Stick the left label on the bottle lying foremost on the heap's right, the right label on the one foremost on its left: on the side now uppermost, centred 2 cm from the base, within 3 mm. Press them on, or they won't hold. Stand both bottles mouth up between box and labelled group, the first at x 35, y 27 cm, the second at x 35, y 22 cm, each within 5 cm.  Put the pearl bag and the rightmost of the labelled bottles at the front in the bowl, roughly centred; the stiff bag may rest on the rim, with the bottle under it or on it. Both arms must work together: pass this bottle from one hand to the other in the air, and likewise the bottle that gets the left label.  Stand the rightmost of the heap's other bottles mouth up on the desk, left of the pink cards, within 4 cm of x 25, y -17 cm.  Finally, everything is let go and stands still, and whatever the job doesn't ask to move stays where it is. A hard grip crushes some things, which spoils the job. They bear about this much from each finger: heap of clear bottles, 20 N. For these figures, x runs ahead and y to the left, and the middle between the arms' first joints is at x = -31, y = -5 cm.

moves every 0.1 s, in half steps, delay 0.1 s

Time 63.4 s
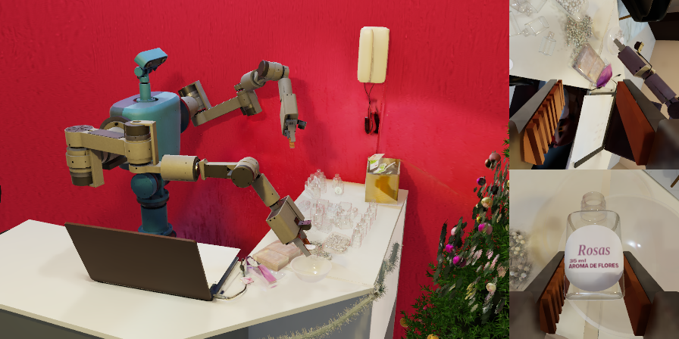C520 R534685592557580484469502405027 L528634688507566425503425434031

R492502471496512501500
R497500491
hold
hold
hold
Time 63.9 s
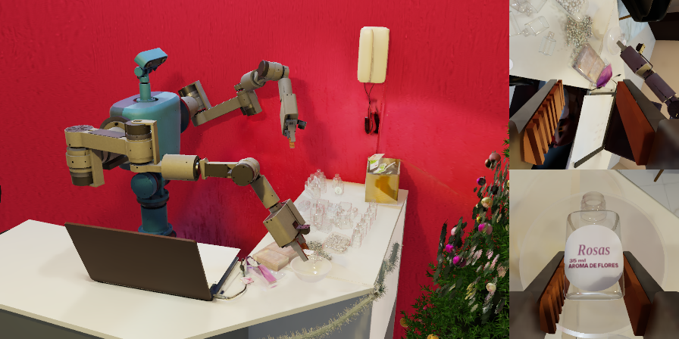C520 R533686587555581478462500407027 L528634688507566425503425434031

hold
R503522501
R504562500
R503572503
R501536502
R500508500
hold
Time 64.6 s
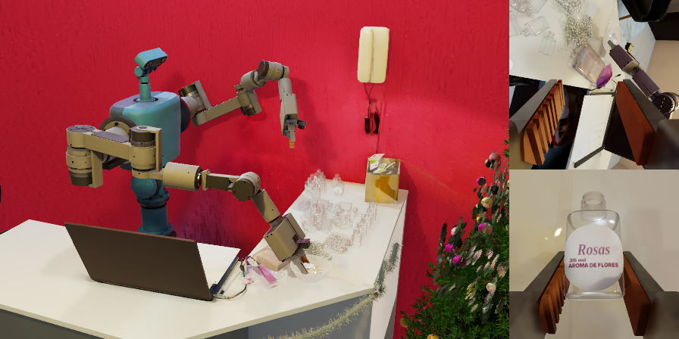C520 R533697587554581478462500408027 L528634688507566425503425434031

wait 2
R500502500
R500504500
R501504502
R500504500
R499506498
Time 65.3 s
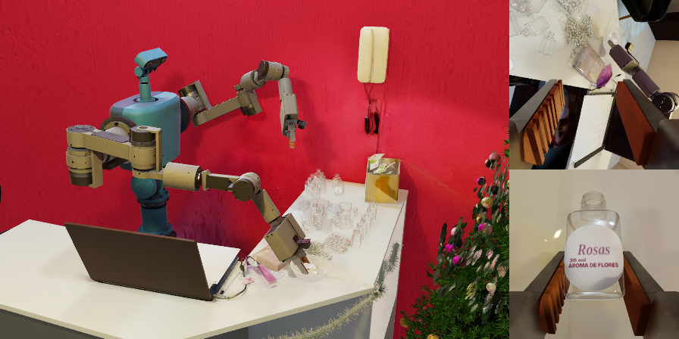C520 R534697587555581478462500407027 L528634688507566425503425434031

R500506500
R500504500
R500504500
hold
hold
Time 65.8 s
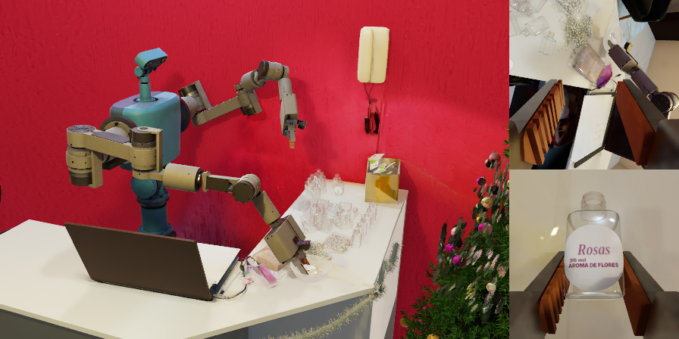C520 R534698587555581478462500408027 L528634688507566425503425434031

hold
hold
R500502500500500500514
R500500500500500500513
hold
hold
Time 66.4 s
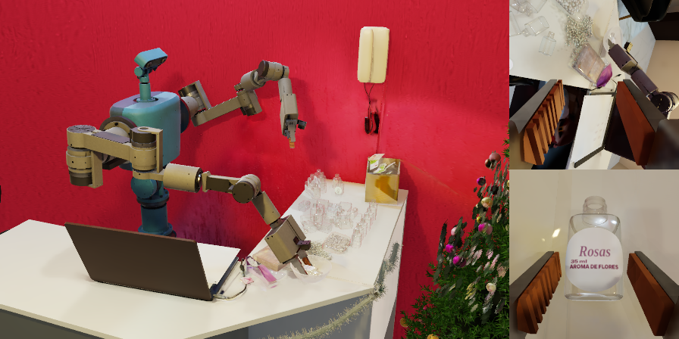C520 R534698587555580478462500407040 L528634688507566425503425434031

hold
hold
R500486500
R500472500
R499440498
R500414500
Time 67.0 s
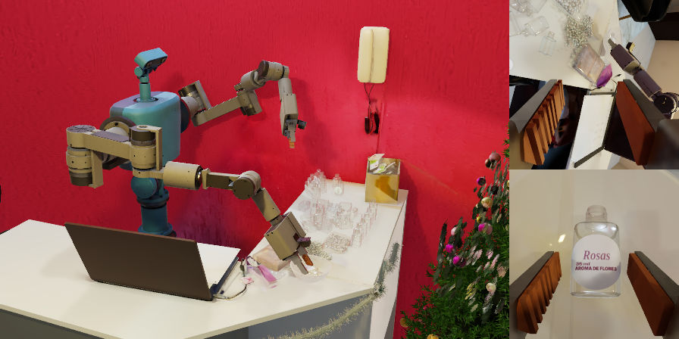C520 R534694587555581478462500407040 L528634688507566425503425434031

R502446499
R503486501
hold
hold
hold
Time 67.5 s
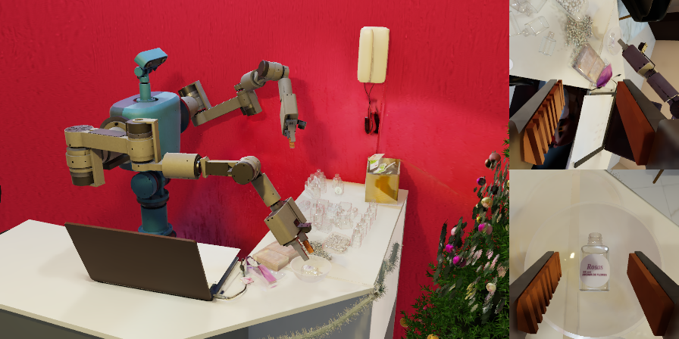C520 R534684587555580477462500407040 L528634688507566425503425434031

R500502506
R501506527
R502510552499500503500
R502514574498500505500
R502514593497500503500
R503514606494500502500
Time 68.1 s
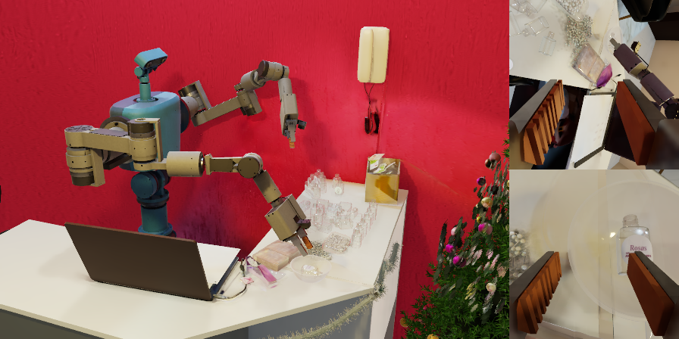C520 R534687600553581477461499408040 L528634688507566425503425434031

R499512613494502500500
R497508620495502498500
R495502619493500494500
R493496615494502489500
R491492610495502487500
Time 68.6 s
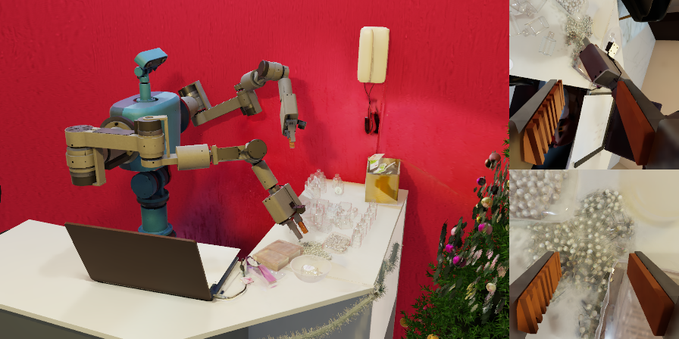C520 R533689631555579471458496409040 L528634688507566425503425434031

R491488603497500486500
R490486589497500486500
R492486576497500486500
R495488555500500489500
R497492531500498494500
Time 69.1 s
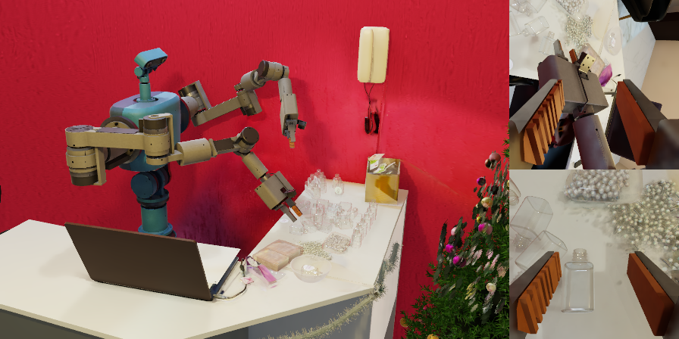C520 R531686655564570469456500410040 L528634688507566425503425434031

R498498511
hold
hold
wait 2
R503522497
R504566492502502499500
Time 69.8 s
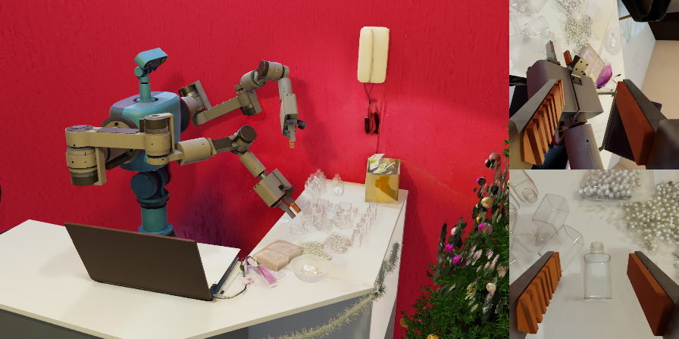C520 R530686658566569469458500409040 L528634688507566425503425434031

R502574493
R499540496
R500508500
hold
hold
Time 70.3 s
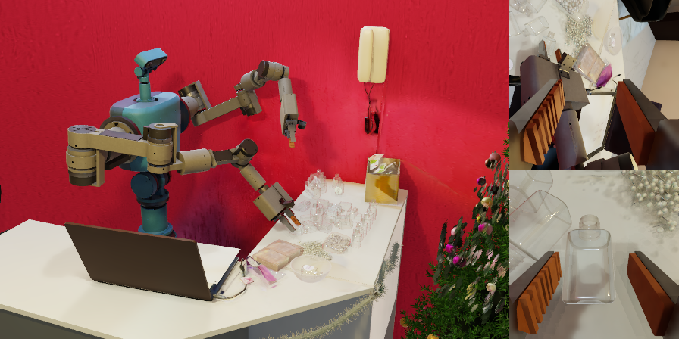C520 R531697656565569469456501410040 L528634688507566425503425434031

hold
R500506500500500500495
R498512501500500500495
R500514500500500500494
R500514500500500500494
R500508500500500500494
R500502500500500500494
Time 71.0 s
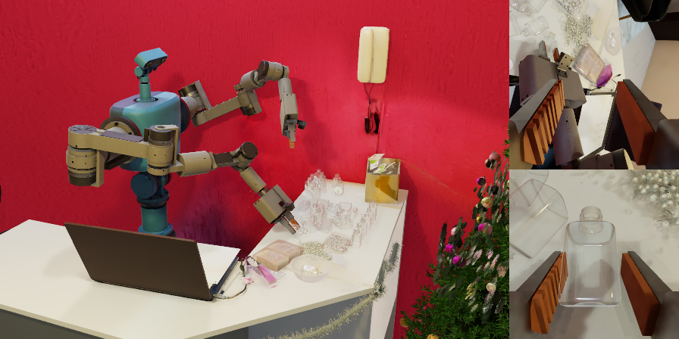C520 R531699656565569469456501410031 L528634688507566425503425434031

R500500500500500500494
R500500500500500500495
hold
hold
R500490500500500500507
R500480500
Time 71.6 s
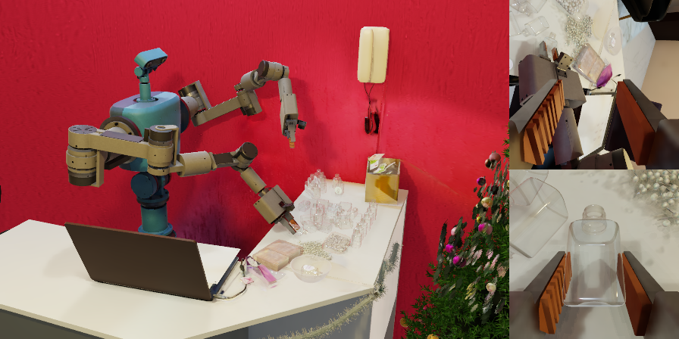C520 R531699656565569469456501410027 L528634688507566425503425434031

R500452500
R500426500
R502452499
R500488500
hold
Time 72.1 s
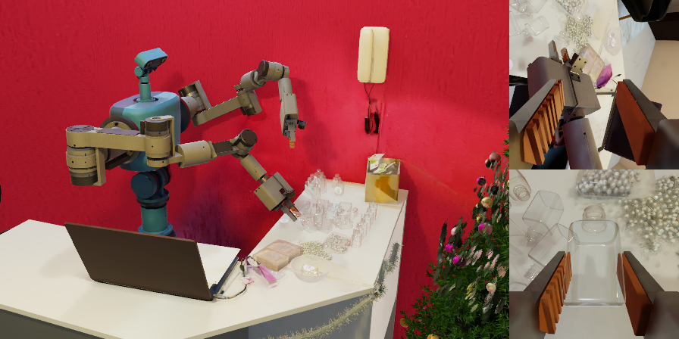C520 R531688657566569469457501410027 L528634688507566425503425434031

hold
hold
L505510502503496501500
L522534509508484505500
L539560518514472508500
L548570525516466509500
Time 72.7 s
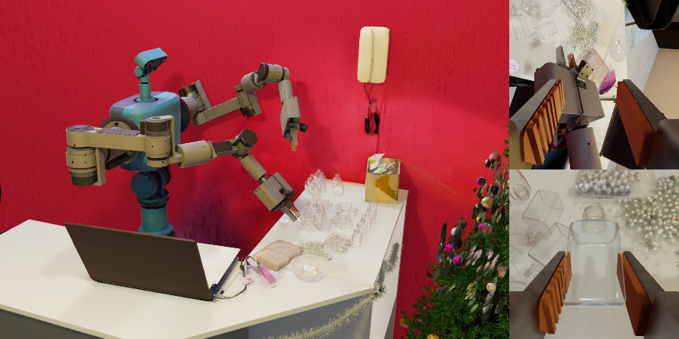C520 R531688657566569469457501410027 L532639689511569429512428432031

L548568525515466507500
L540556522512470504500
L524534514507480502500
L508512505502494499500
hold
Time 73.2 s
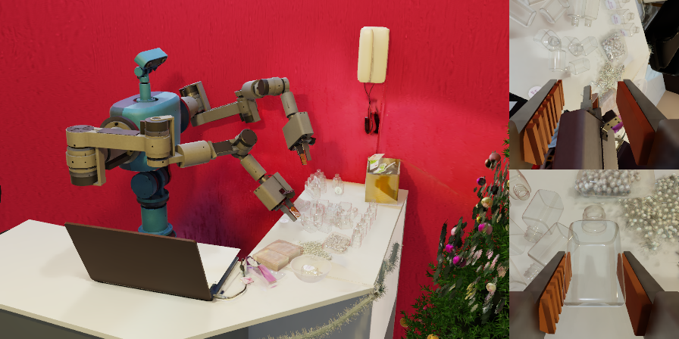C520 R531688657566569469457501410027 L541652695524577441533436431031

hold
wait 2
R506498500497494499500
R522486502491482493500
R539472507482466485500
R548462514473452478500
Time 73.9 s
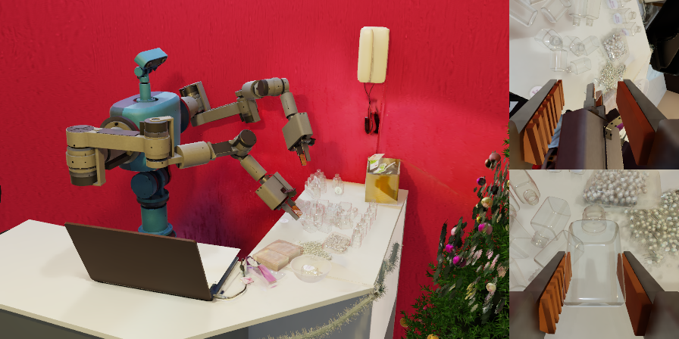C520 R534686657571565473466497406027 L541653695524577441533436430031

R548450525466444472500
R537444536461438470500
R519442551456436467500
R497444556454440468500
R482450560459444468500
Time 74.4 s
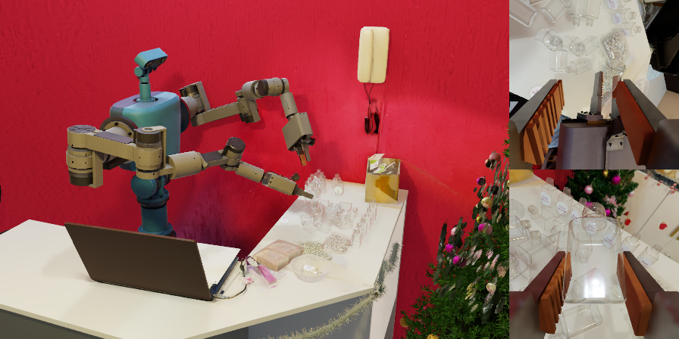C520 R543671669593536502516463408027 L541653695524577441533436430031

R473460553464454473500
R470472545473466478500
R479484525484480487500
R492496507494492496500
hold
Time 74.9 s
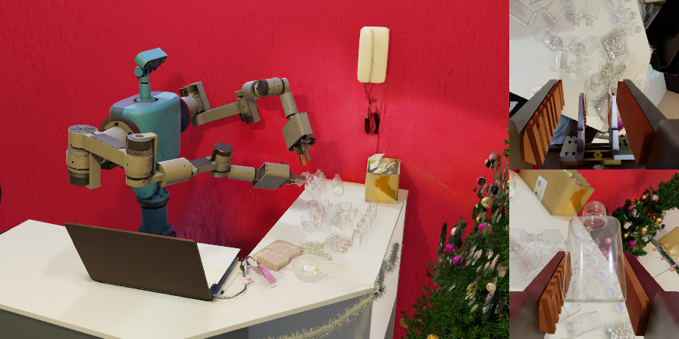C520 R536663680594521526534437430027 L541653695524577441533436430031

hold
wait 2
L504506488
L507518466
L501522463
L497512480
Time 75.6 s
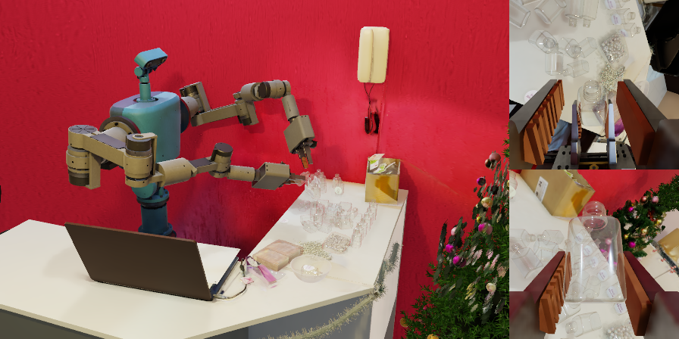C520 R536663680594521527534437430027 L542655691524577441533437430031

L495502493
hold
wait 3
L502510493
L503528480
L502532476
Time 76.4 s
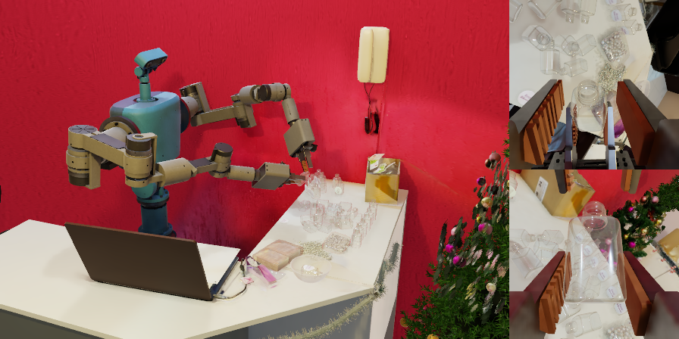C520 R536663680594521527534437430027 L542658688524577441533436430031

L498516488
L497504497
hold
hold
hold
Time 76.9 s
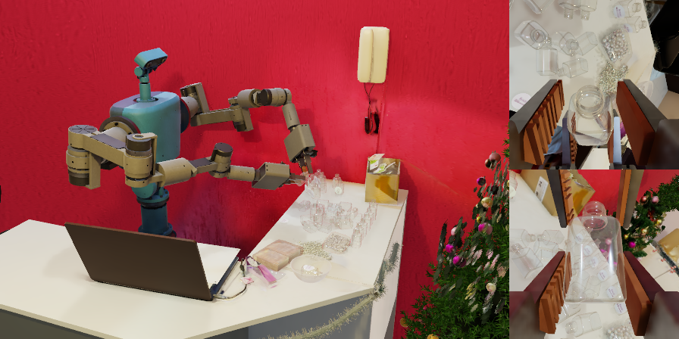C520 R536663680594521527534437430027 L542661686524577441533437430031

L500500500500498500495
L500500500500498500495
L501500502500500500494
L500500500500500500494
L500500500500500500494
L500500500500500500494
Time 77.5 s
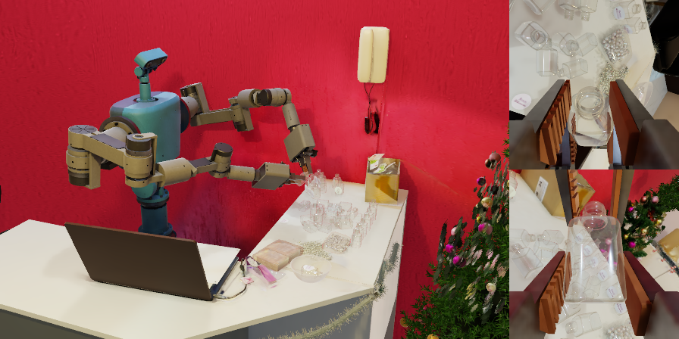C520 R536663680594521527534437430027 L542661686525577441533436430021

L500500500500500500494
L500500500500500500494
L500500500500500500495
hold
hold
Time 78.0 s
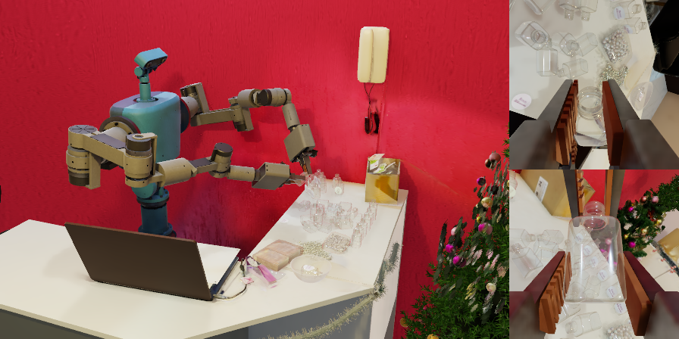C520 R536663680594521527534437430027 L542661686524577441533437430013

hold
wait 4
R500500500500500500514
R500500500500500500512
hold
hold
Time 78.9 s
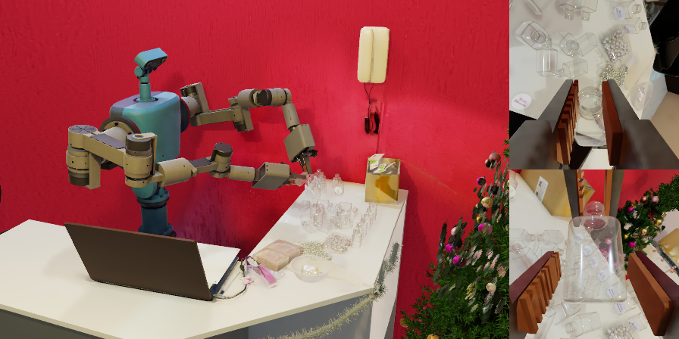C520 R536663680594521527534437430040 L542661686524577441533437430013

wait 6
R488496496
R459490487
R439486480
R451490482
R478496491
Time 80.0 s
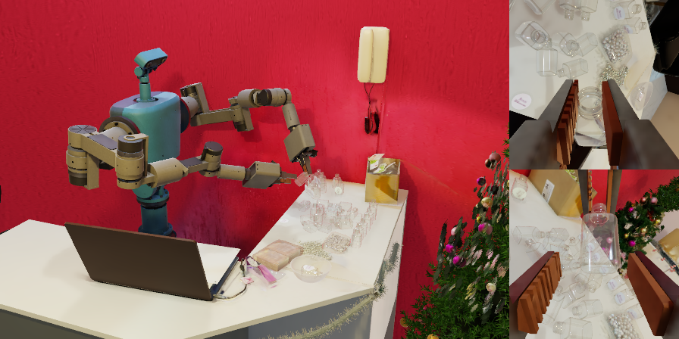C520 R527661679594521528535437431039 L542661686524577441533437430013

R499498492
hold
hold
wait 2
R499502498
R502506495501502504500
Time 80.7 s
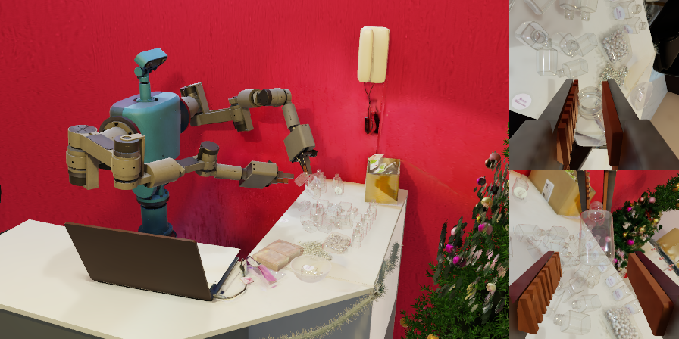C520 R526661678594521527534437431039 L542661686524577441533437430013

R504510488503504508500
R504514482505506509500
R504518475507506512500
R504520471507506514500
R503520469512510515500
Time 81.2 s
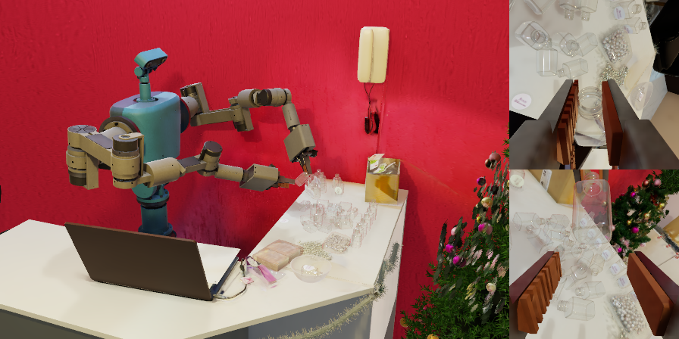C520 R526665673593528524537443427039 L542661686524577441533437430013

R503520467513510519500
R502520465514510520500
R502516465518510519500
R501514468520510518500
R499508468522510520500
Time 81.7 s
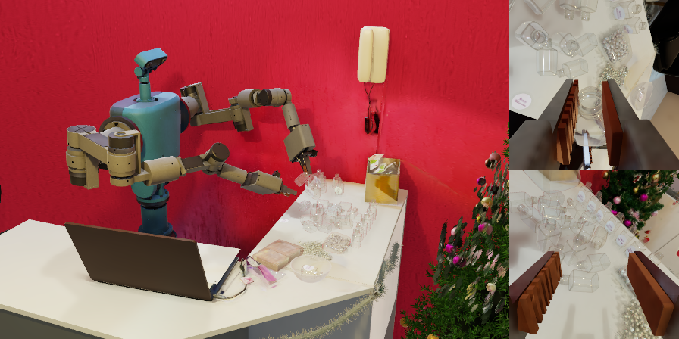C520 R527670664589541521538460416039 L542661686524577441533437430013

R500502472524510519500
R501496474526510518500
R500488477527508516500
R502480478529510515500
R505474479530508512500
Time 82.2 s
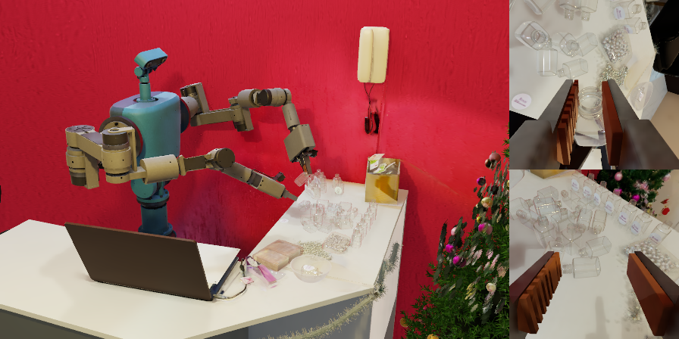C520 R528669657583551524535488407039 L542661686524577441533437430013

R504466482529508510500
R506460481531508508500
R508454480530506506500
R509452478529506504500
R510448481529506502500
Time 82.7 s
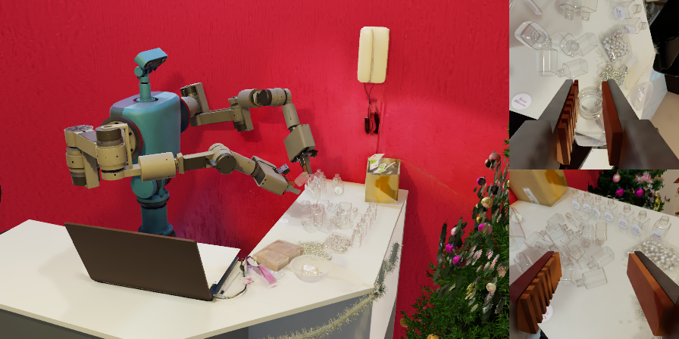C520 R529658652580550534529518406039 L542661686524577441533437430013

R509446479528506500500
R509448479525506499500
R509450479523506500500
R508454480519504499500
R506460483516502498500
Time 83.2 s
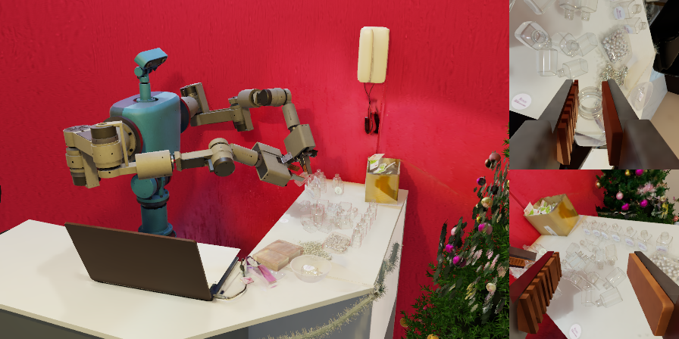C520 R532644647582541540524540411040 L542661686524577441533437430013

R505468485514502497500
R502478489510502498500
R502488493
R501496497
hold
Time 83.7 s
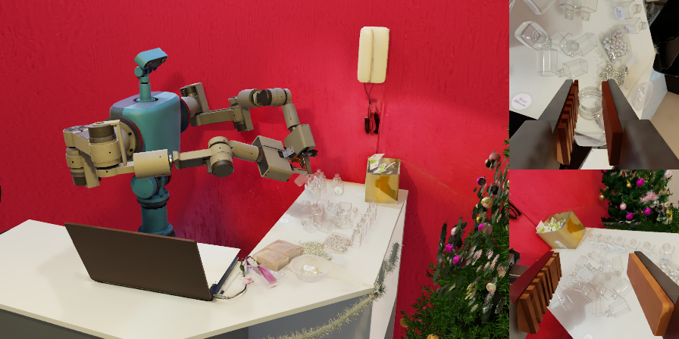C520 R533637643583536543523548415039 L542661686524577441533437430013

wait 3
R504502499
R511510496495500498500
R523522494490500495500
R533536492488498496500
R541546491485496495500
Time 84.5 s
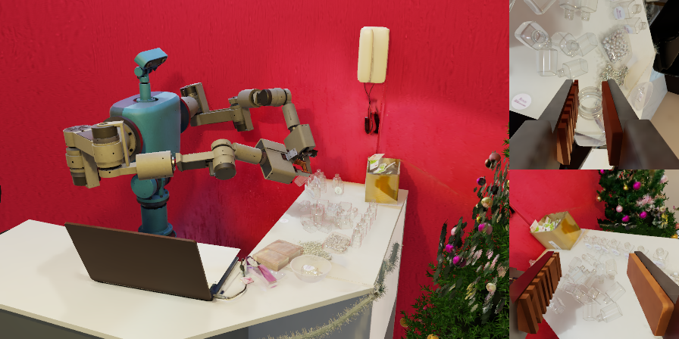C520 R536640641584536541524542413039 L542661686524577441533437430013

R546554492481496494500
R548564493478496493500
R547574495476496494500
R547580493475498494500
R541584496473496495500
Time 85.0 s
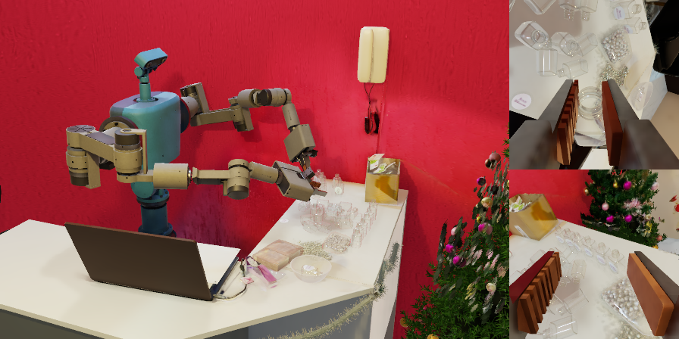C520 R549657638585539535530521407039 L542661686524577441533437430013

R535586496473496495500
R529586498475496496500
R521582499476496498500
R515576501476496498500
R511566500478498499500
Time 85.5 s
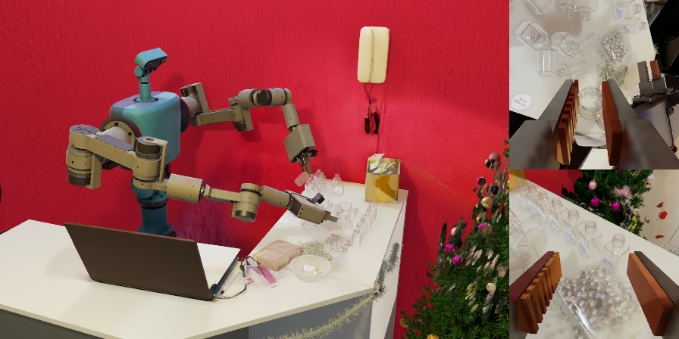C520 R558679636586543528534494406039 L542661686524577441533437430013

R505554502485498499500
R503540501487498500500
R501524502494498500500
R499508503
hold
